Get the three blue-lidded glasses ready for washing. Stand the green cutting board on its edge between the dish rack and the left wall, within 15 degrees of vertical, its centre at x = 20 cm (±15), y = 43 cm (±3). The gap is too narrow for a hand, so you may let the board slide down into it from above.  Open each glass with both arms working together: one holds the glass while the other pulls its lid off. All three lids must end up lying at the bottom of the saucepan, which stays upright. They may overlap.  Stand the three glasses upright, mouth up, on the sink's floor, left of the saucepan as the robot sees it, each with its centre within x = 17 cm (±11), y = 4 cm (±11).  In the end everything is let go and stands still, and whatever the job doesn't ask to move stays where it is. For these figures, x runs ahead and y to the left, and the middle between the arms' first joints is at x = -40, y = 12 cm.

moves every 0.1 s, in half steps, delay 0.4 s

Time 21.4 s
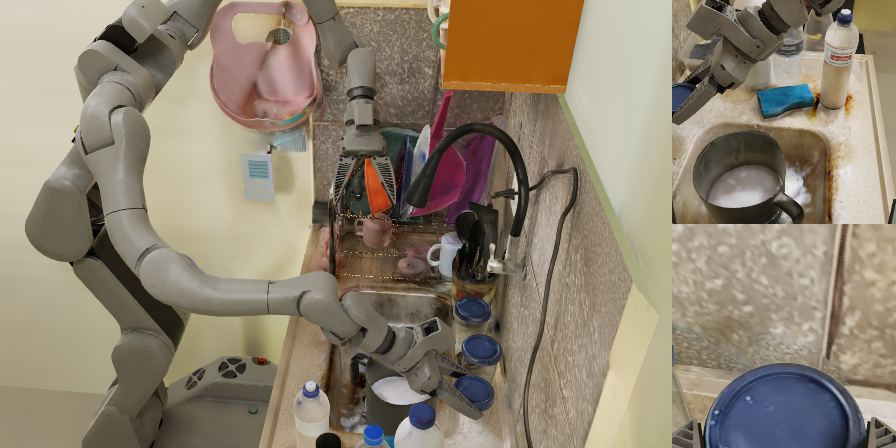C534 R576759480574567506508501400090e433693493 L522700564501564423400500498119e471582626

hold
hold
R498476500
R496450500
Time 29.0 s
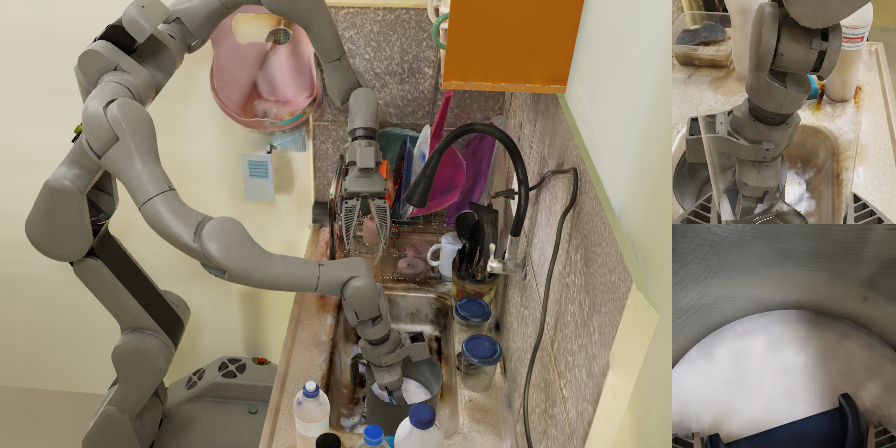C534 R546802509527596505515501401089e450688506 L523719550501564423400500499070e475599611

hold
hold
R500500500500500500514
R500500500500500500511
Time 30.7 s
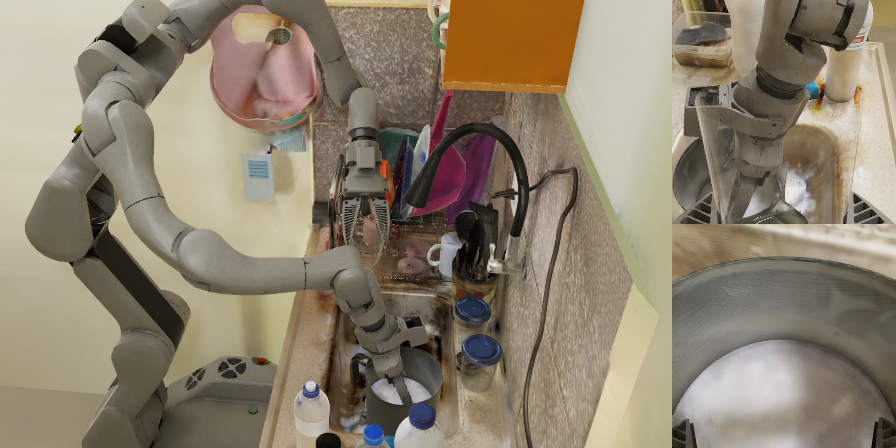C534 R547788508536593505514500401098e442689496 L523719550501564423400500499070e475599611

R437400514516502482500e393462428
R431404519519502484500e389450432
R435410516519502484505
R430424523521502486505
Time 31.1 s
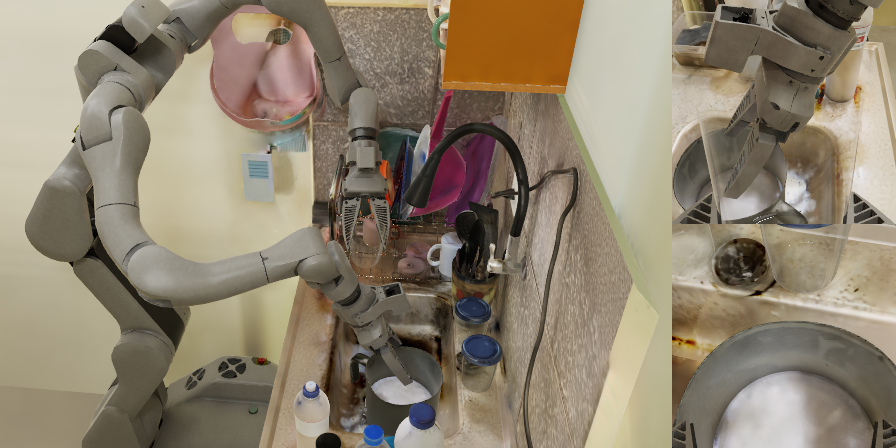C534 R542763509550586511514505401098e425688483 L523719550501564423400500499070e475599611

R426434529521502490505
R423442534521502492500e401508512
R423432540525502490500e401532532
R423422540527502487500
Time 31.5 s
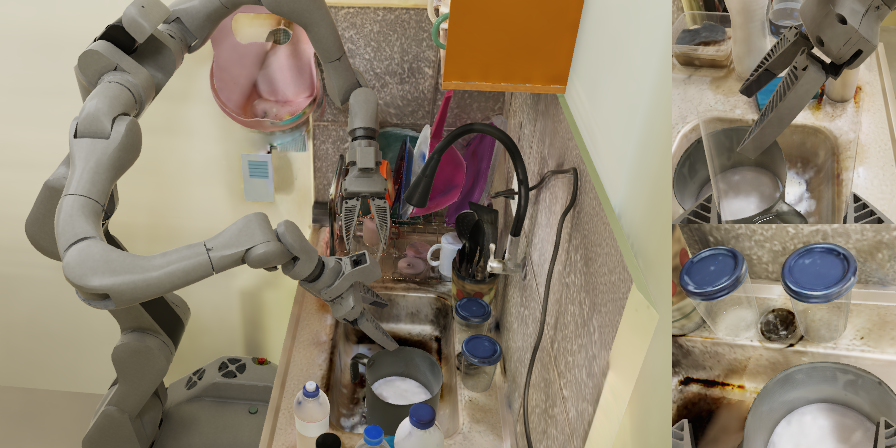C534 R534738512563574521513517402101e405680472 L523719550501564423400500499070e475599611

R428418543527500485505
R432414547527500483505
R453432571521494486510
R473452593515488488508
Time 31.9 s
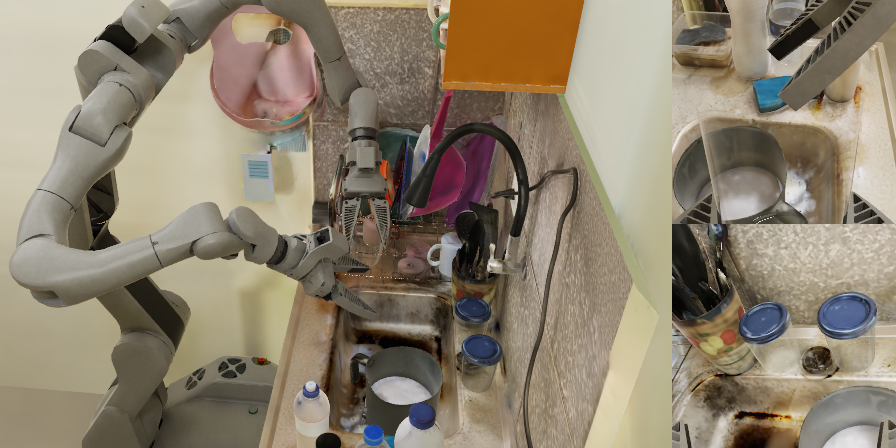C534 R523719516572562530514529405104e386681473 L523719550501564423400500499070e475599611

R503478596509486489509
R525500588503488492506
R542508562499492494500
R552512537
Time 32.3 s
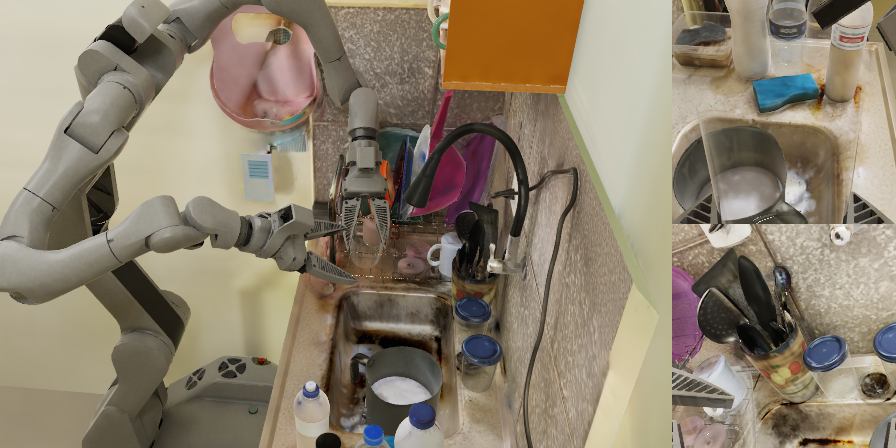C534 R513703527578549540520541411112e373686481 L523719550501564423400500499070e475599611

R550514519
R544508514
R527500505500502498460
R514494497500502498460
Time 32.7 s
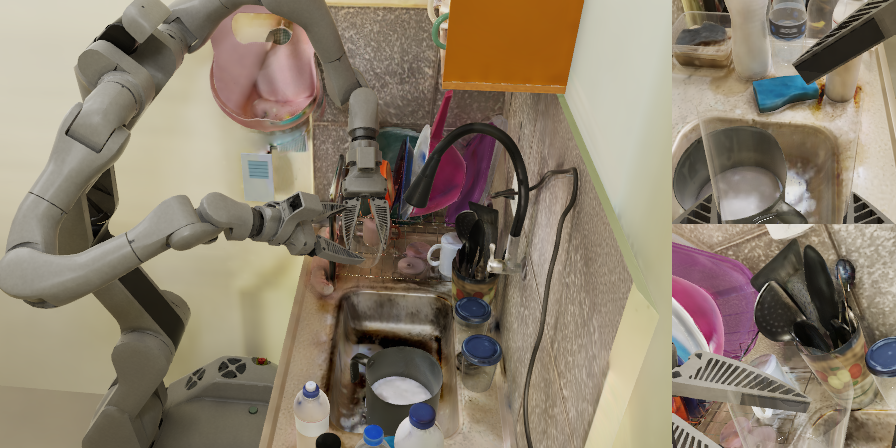C534 R517705544576544547528543414119e378689482 L523719550501564423400500499070e475599611

R504498498500502500460
R500500502500500500460
R500498500500500500460
R500498500500500500460
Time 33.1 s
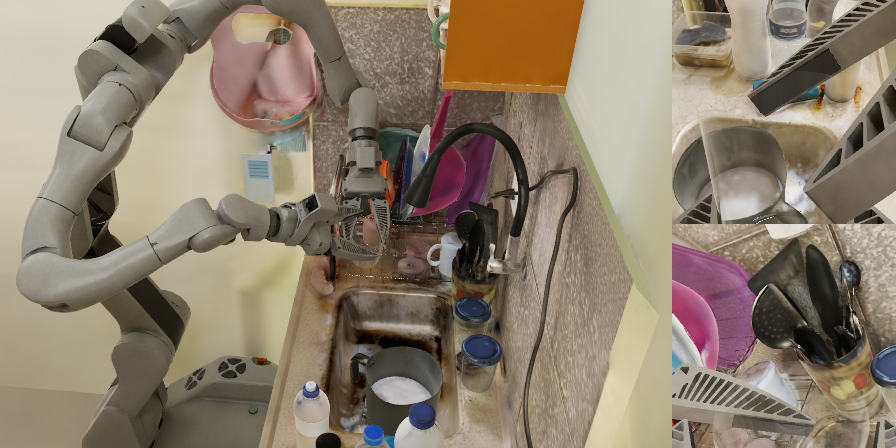C534 R524707546577544547528542414091e384690481 L523719550501564423400500499070e475599611

hold
hold
hold
hold
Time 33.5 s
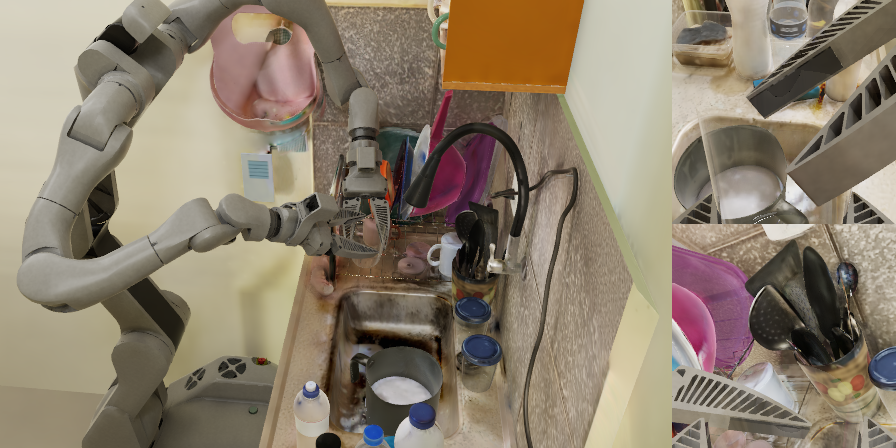C534 R524707546577544546528542414082e384690481 L523719550501564424400500498070e475599611

L500498498500500500540
L500498498500500500540
L500500500500500500540
L500500502500500500519
L500500500500500500510
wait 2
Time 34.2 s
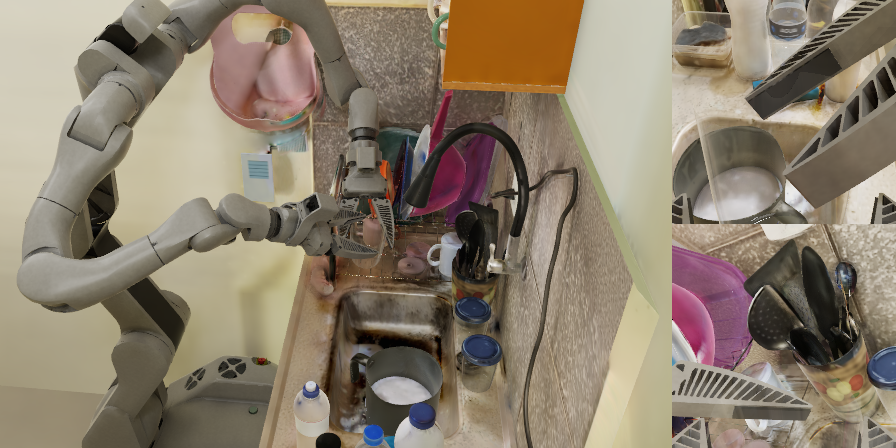C534 R524707546577544546528542414082e384690481 L523719550501564423400499499105e475599611

hold
hold
L500482520
L498462542
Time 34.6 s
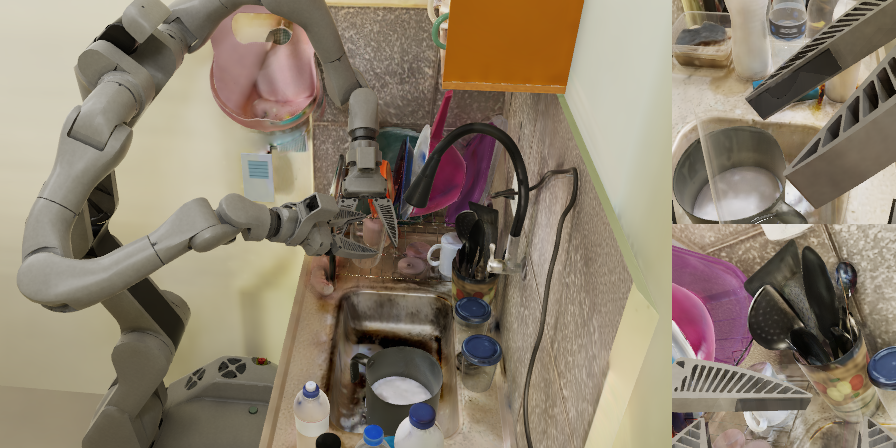C534 R524707546577544546528542414082e384690481 L523719550501564423400499499119e475598612

R504516478 L497436557
R510534455498502500490 L496418559
R536576460486512503490 L498422546
R557598488476518504490 L499434532
R573590509472518503490 L498466516
R586572512472520499490 L499490508
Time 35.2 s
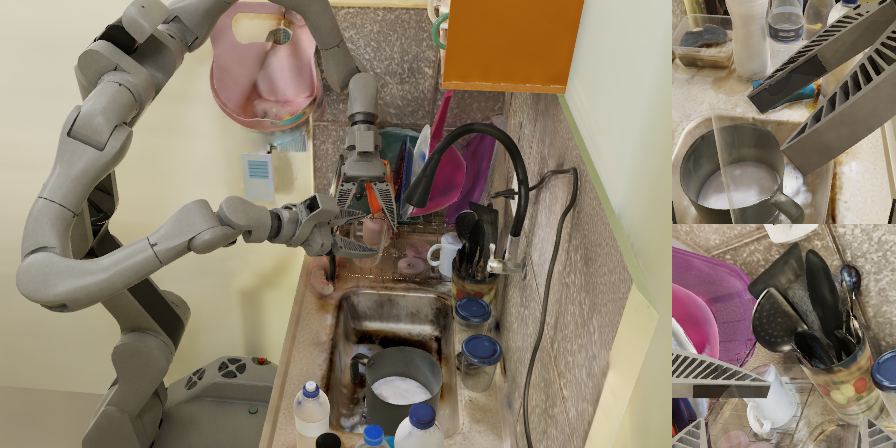C534 R525707544577543547529542414082e385690481 L522711558500565424400499499119e473592615

R594570515472520497490 L496502504
R596574521474520497490 L496502502
R589582522476520498490 L496502502
R579586522478518500490e564542604 L496502502
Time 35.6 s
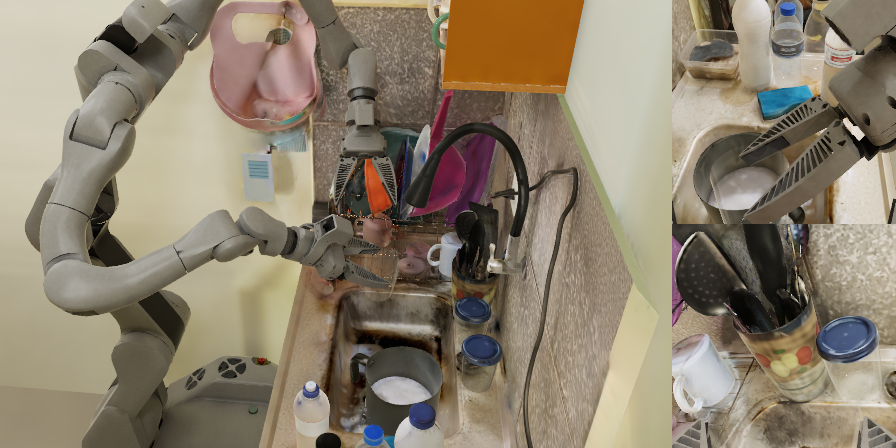C534 R534729544579554531517529406082e392696486 L522700564501564423400500499119e470584619

R558592518484512500490 L496502502
R538600520492508501490
R521604512496504500490
R513602509
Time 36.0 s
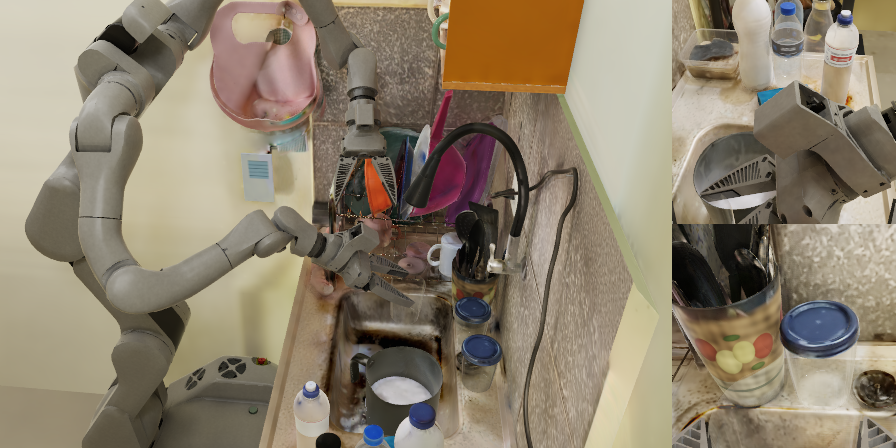C534 R550748548581558509504510401082e407705501 L522700564501564423400500498119e470584619

R505594506e498510542 Le497504488
R503584506e500508544 Le497504488
R497572506
R494558503
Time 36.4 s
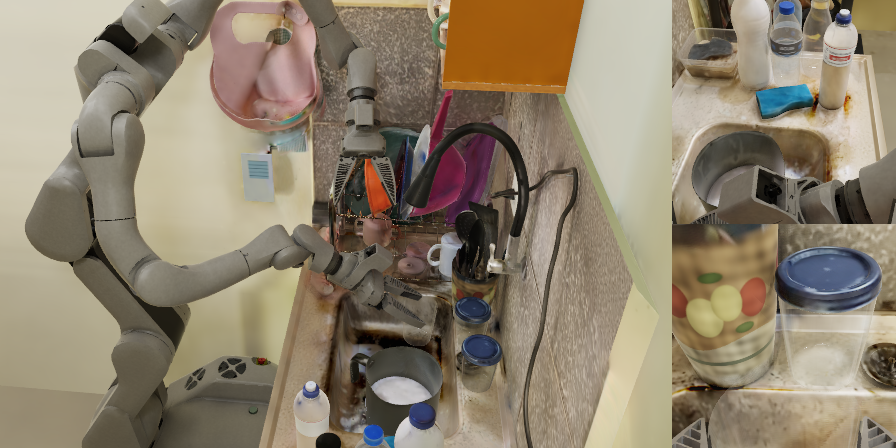C534 R557768551581558502500504400082e412709513 L522700564501564423400500499119e470584619

R498530502
R500508502
hold
hold
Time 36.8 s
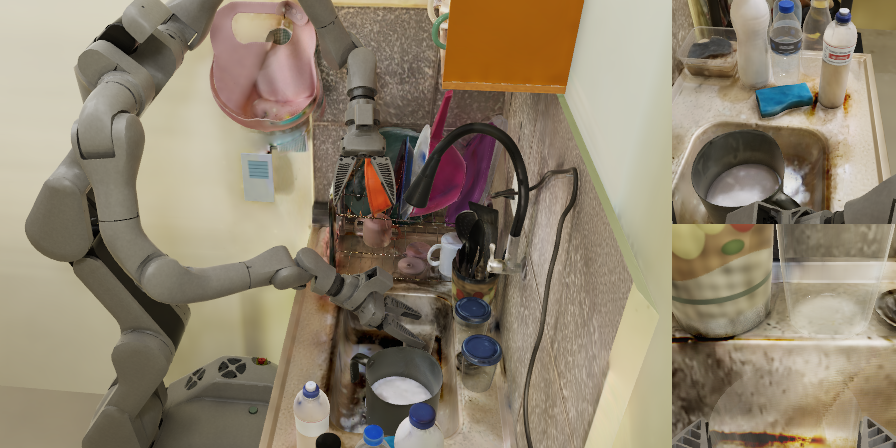C534 R558784552581558502499504400082e412711520 L522700564501564424400500499119e470585618

hold
hold
hold
hold
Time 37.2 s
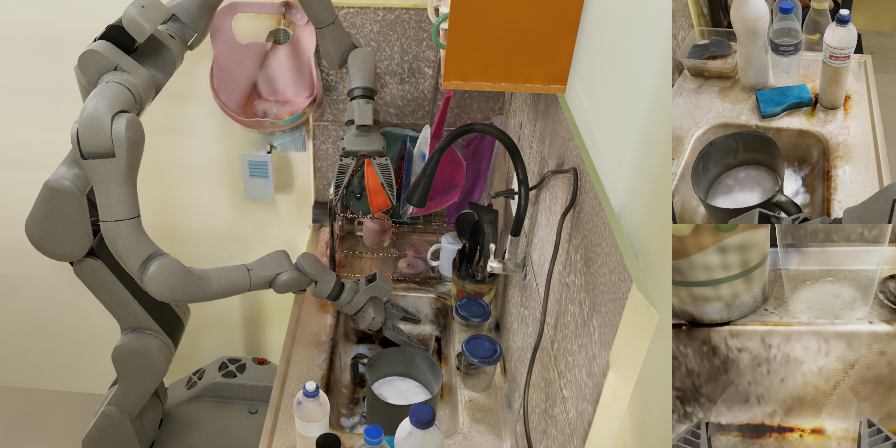C534 R558786552581558502499504400082e413711521 L522700564501564423400500499119e470585618

hold
hold
hold
R500502500500502500514
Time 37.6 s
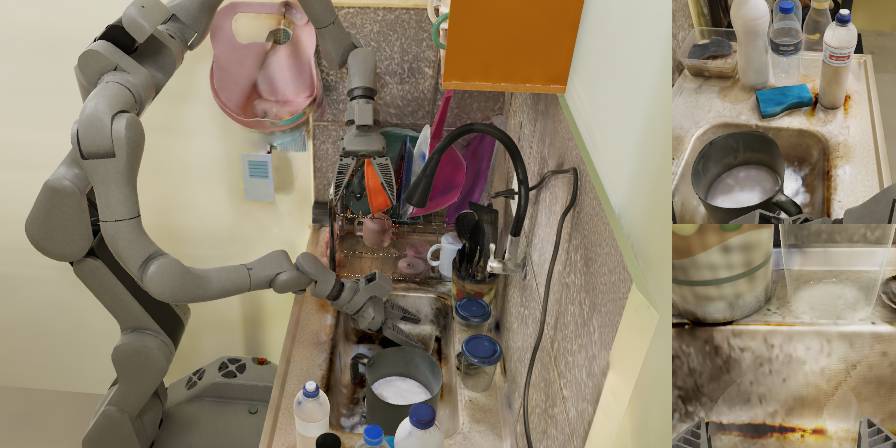C534 R558786552581558502500504400082e413711521 L522700564501564423400500499119e470585618

R500502500500502500514
R498500500500500500513
hold
hold
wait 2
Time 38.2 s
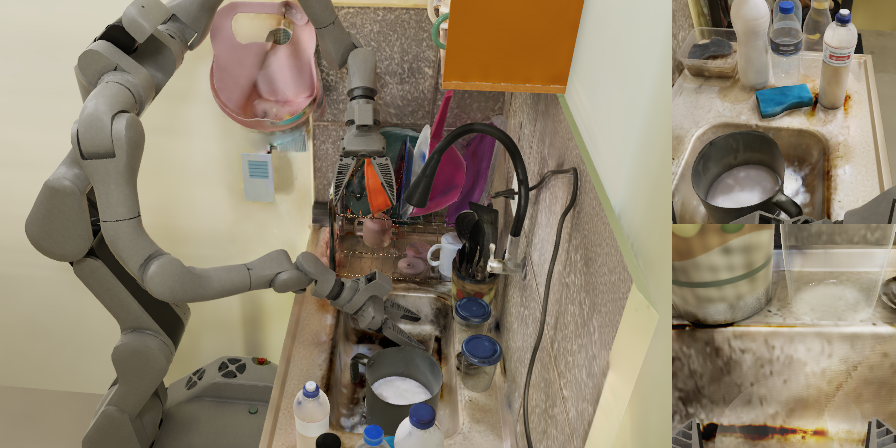C534 R558786552581558501499504400092e413711521 L522700564501564423400500499119e470585618

R498470500498494502500
R498440498496490502500
R506404475496488500509
R508384461496484502509
R519392426496486504510
R531410401496490504507e534468434
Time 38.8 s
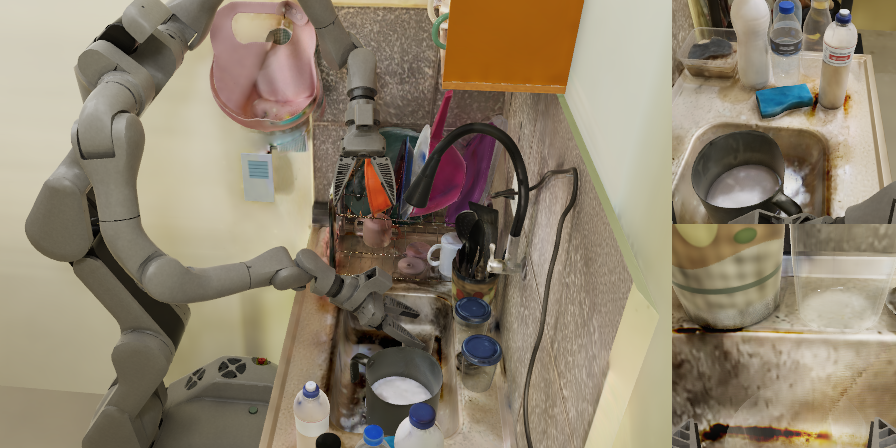C534 R558782553581558503502503400094e413710518 L522700564501564423400500499119e470585618

R537430382497494506509e539464442
R537442382497494508507
R538446376497496508508
R540444376499498506506
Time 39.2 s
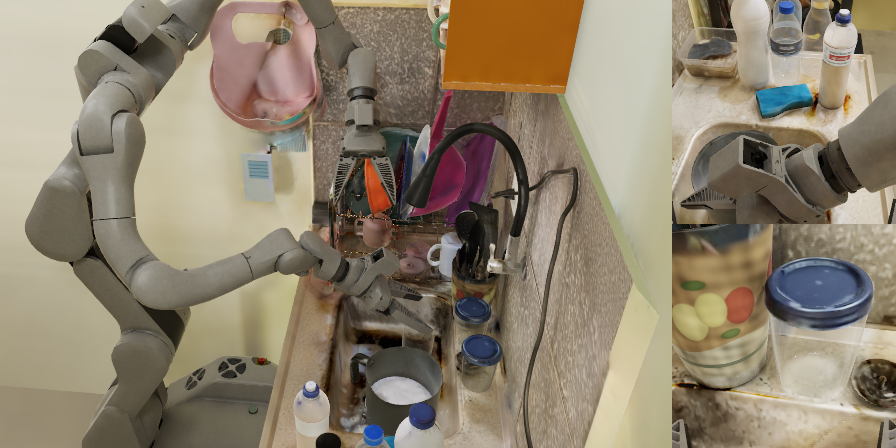C534 R560762543579561510512501401105e416706505 L522700564501564423400500499119e470585618

R534452400498500504506
R528460419498500504500
R516476458
R508486483e506498501
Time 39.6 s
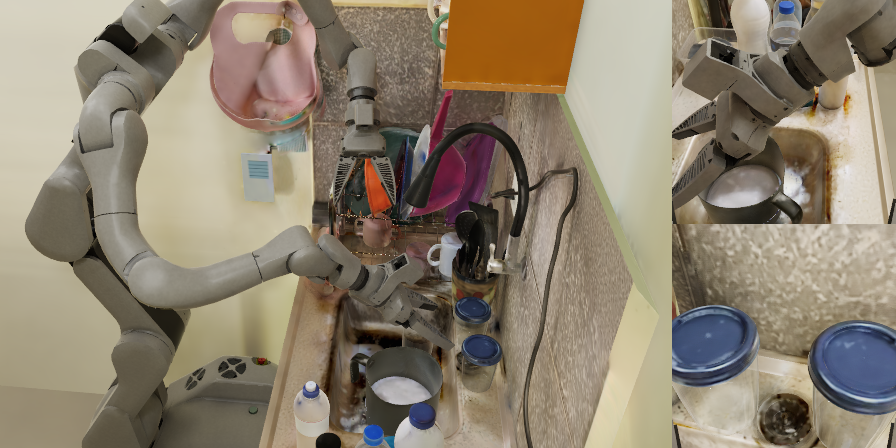C534 R567750517574566513517500401116e424697493 L522700564501564423400500499119e470585618

hold
hold
hold
hold
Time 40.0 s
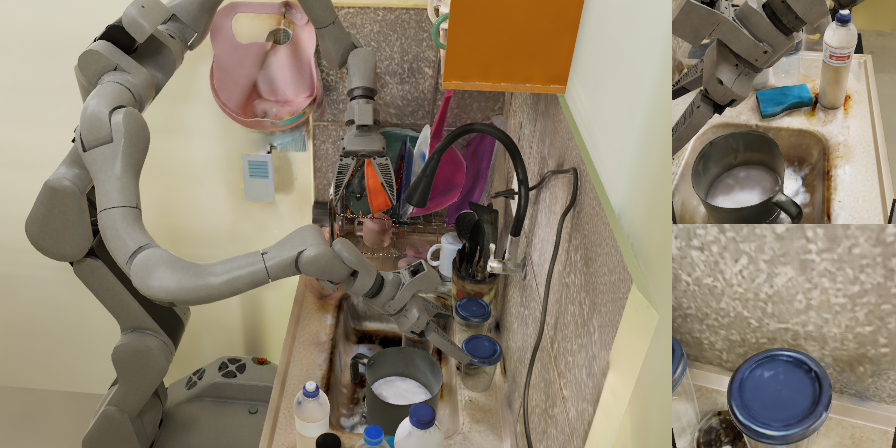C534 R571745507573567512517499401119e429691488 L522700564501564423400500499119e470585618

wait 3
R520520502
R543540506
R559544512
R567538512
R557530512
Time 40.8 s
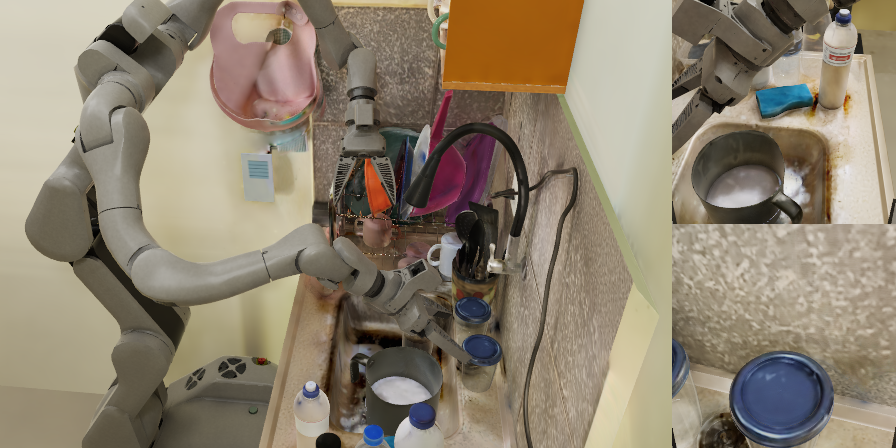C534 R571746507573568512517500401119e430692490 L522700564501564423400500499119e470585618

R547520511
R529506507502500498460
R515496505502500498460
R506494503500500498460
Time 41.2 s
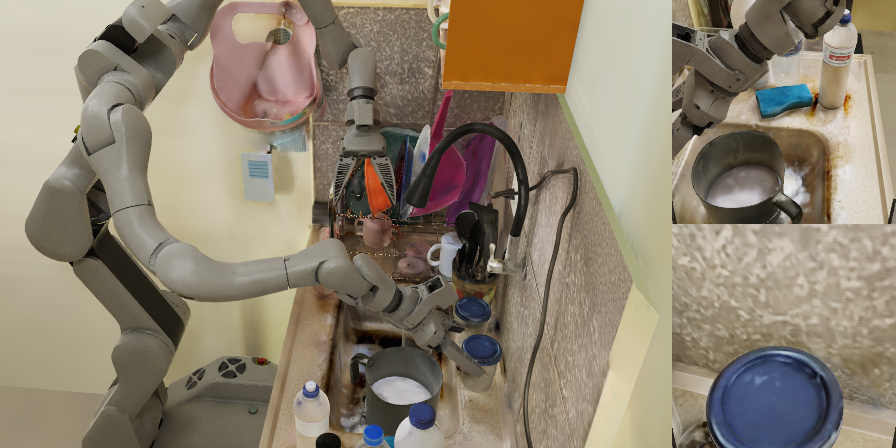C534 R582758509572568512517500401119e438692496 L522700564501564423400500499119e470585618

R504494504500500498460
R504494504500500498460
R504494504500500498460
R502496502
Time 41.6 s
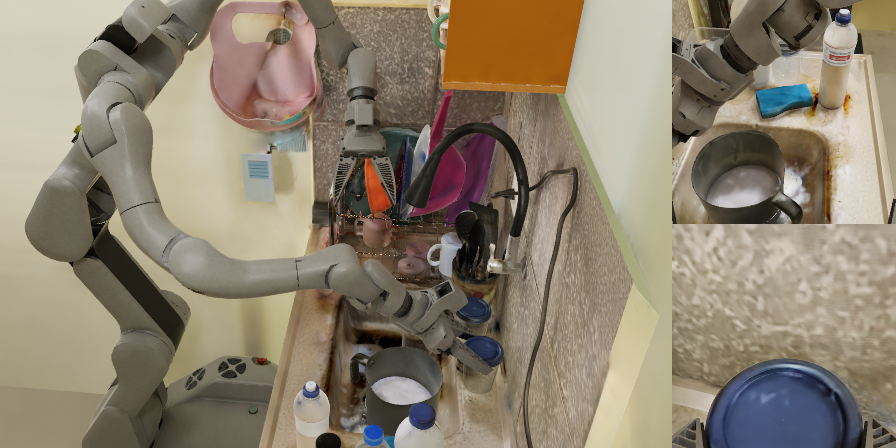C534 R585759509573568512516501401087e441692499 L522700564501564423400500499119e470585618

hold
hold
hold
hold
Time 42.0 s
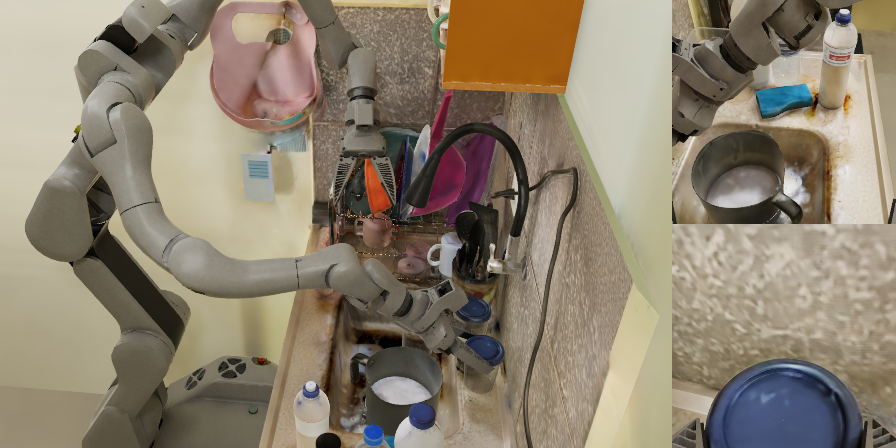C534 R586758509573567512516500401087e441692499 L522700564501564423400500499119e470585618

R498476500
R494450499
R469426493
R443418489
R418424502504496502490
R403432515510492501490
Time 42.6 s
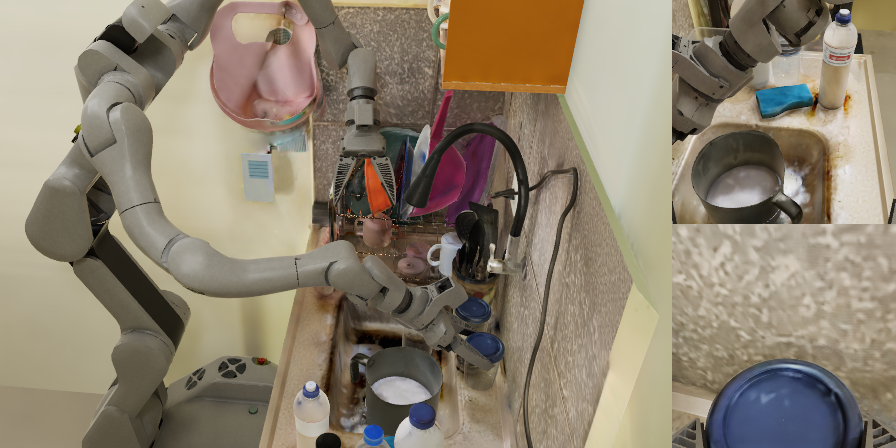C534 R585755510573567512516500401087e440691498 L522700564501564423400500499119e470585618

R390446531518488500490
R381458542522486502490
R376466552524486504490e405508473
R377466554524486502490e404508481
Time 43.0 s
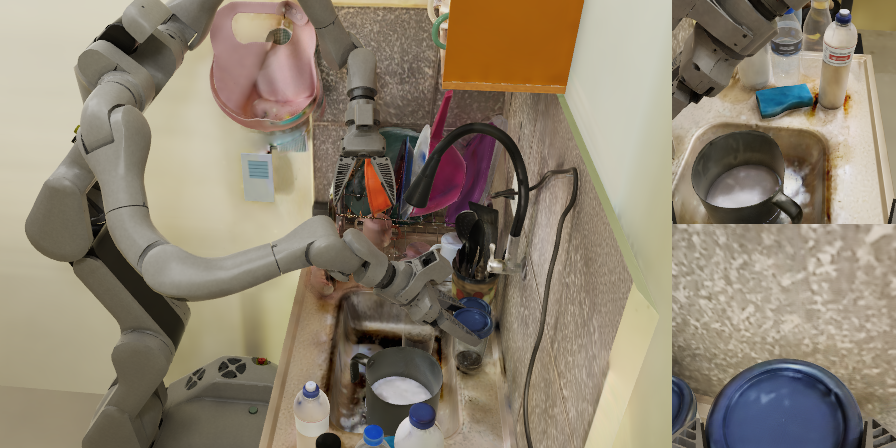C534 R575737510574565516518504402087e432690490 L522700564501564423400500499119e470585618

R375468560526484501490 L501520490
R375468560526484503490 L504542480
R385464561524484502490 L505556467
R394466565522484500490 L504562459
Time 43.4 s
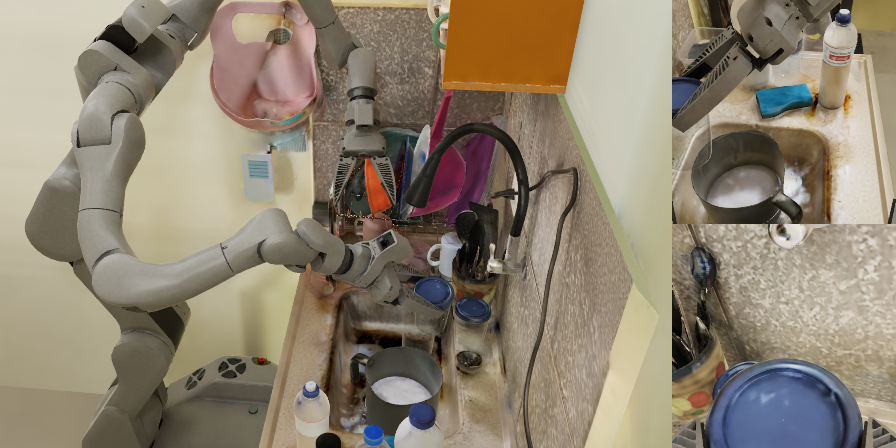C534 R554723518574560532526519405087e415690482 L522700564501564423400500499119e470585618

R423468572518480498490 L502558456
R449468577512478497490 L500550456
R478466562505482493490 L500540462
R491470553503486492490 L501534468e507520493
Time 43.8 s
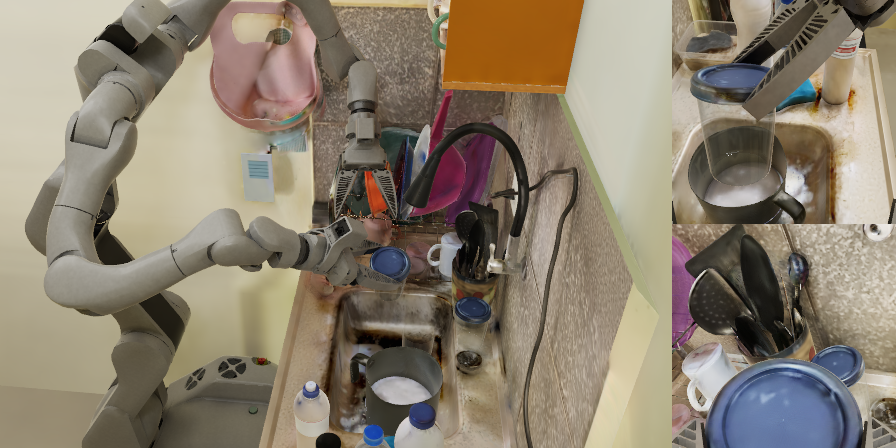C534 R532712529570551549536534413087e398690479 L523709560501564423400500498119e472591615

R499482530502492496490 L500518482500500500460e504508502
R503490508 L502506496500498500460
L502500500500498500460
L500500500500500500460
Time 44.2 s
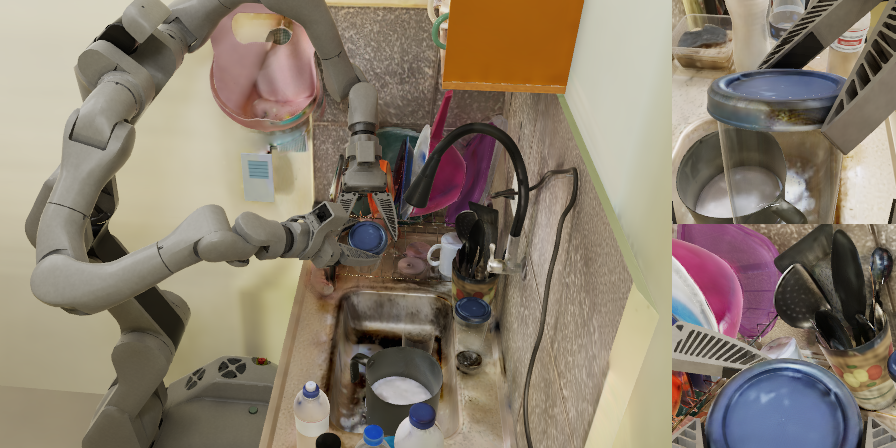C534 R522706542564546562548539421087e394690480 L523718551501564423400500499119e474598611

L500500500500500500460
L500498500500500500460
L500498500500500500460
hold
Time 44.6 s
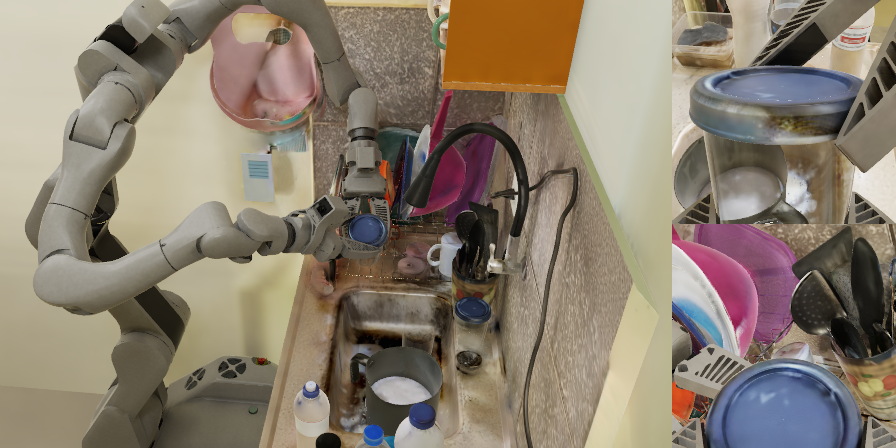C534 R523705545564545563550538422087e395690479 L523719550501564423400500498071e475599611

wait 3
R499484490
R500466478
R512450457493506495490
R520452440489514491490 L504502502
R535478430480526484490 L504502502
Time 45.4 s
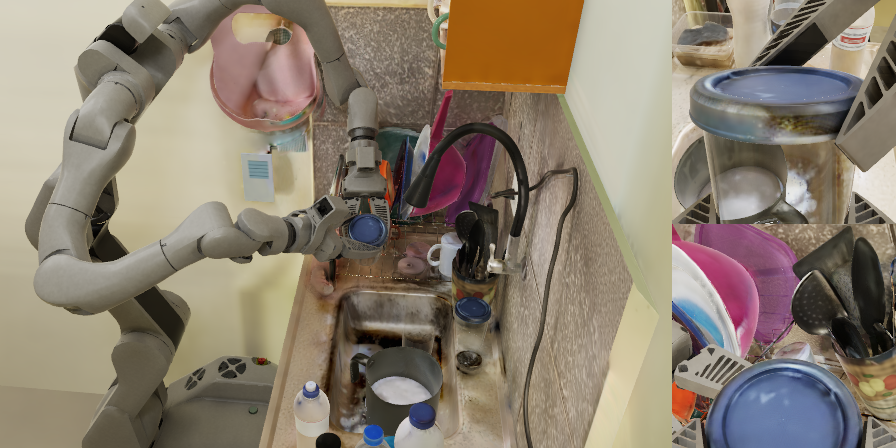C534 R522704545563545564550539423087e395690479 L523719550501564423400499498071e475599611

R545504425474536480490e460516518
R549530421470540483490e462518520
R548546417469540487490
R532584439475526506490
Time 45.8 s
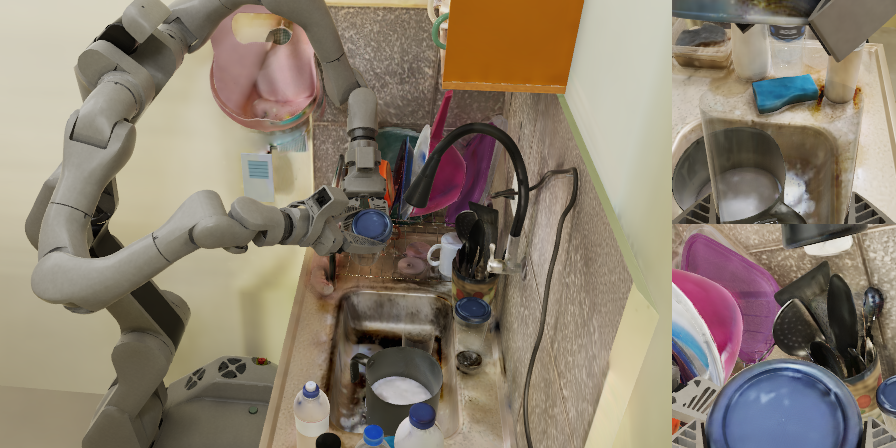C534 R526696535569545557546533418087e396688478 L523719550501564423400499498071e475599611

R522608456480514522490
R520616458483508530490
R520612460487506531490
R522612460487504531490
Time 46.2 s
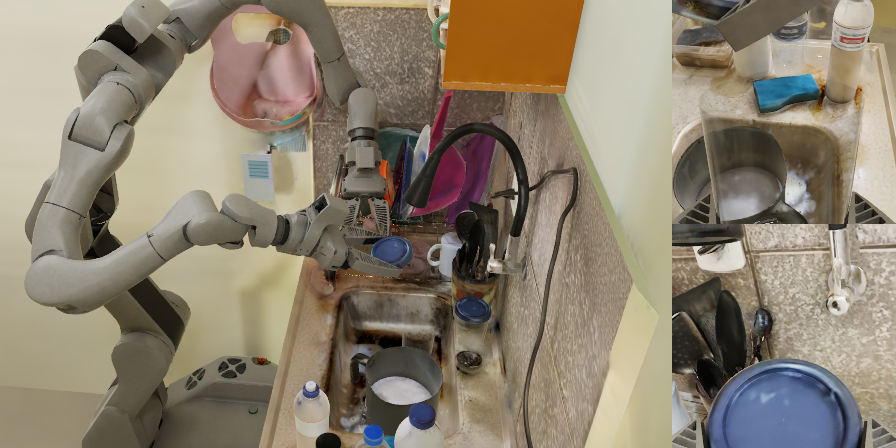C534 R535705521584547528525511404087e391692481 L523719550501564423400499498071e475599611

R522608460487504529490
R524604461487506529490
R527604463487506529490e592490511
R529598471489504527490e590486515
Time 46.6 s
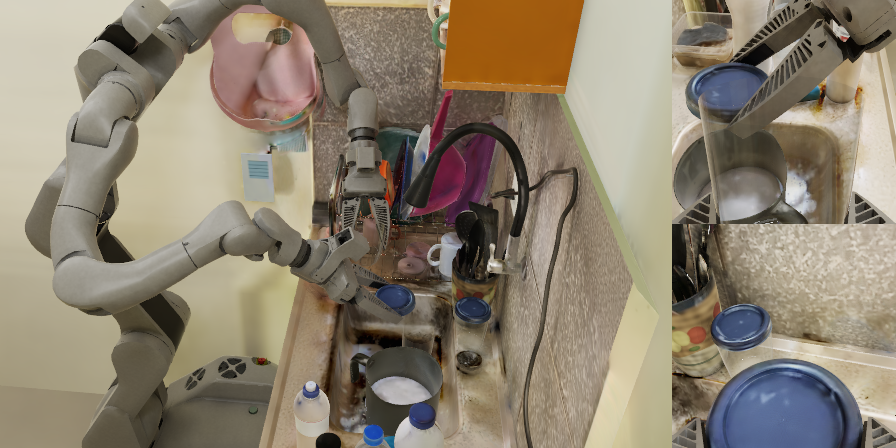C534 R537732515571568518519506402086e403691480 L523719550501564423400500498071e475599611

R533588467490504523490
R534586479492504521490
R529588491494502521490
R528586499496500520490e583484544
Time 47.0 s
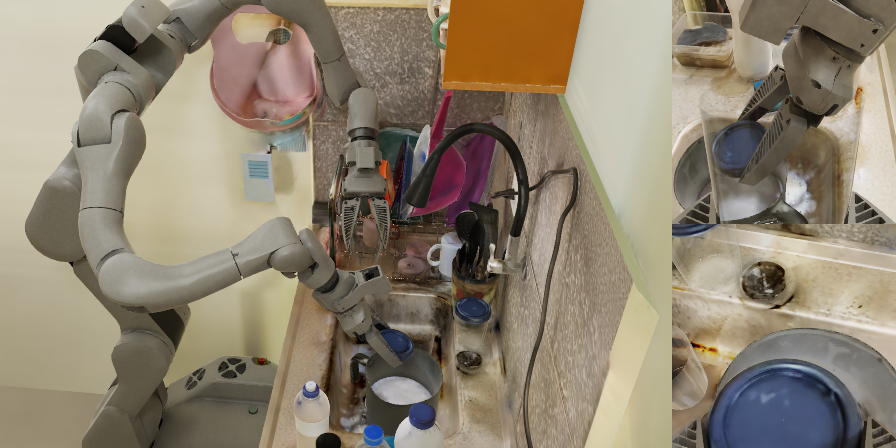C534 R537759511552585511517502401086e419691484 L523719550501564423400500498071e475599611

R528584499496502520490e585478550
R537562492497502510490
R536550499498502504490
R524544498
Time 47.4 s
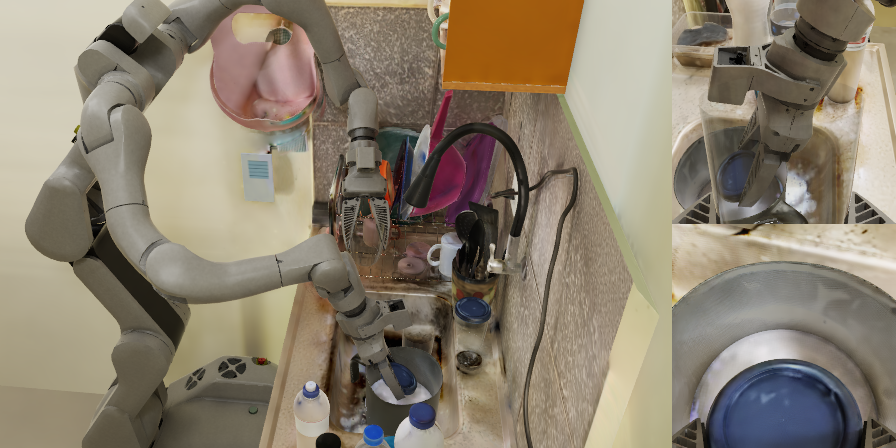C534 R540781508535593506516501401086e435690491 L523719550501564423400500498071e475599611

R518538500
R512520499
R508506499
R504502496
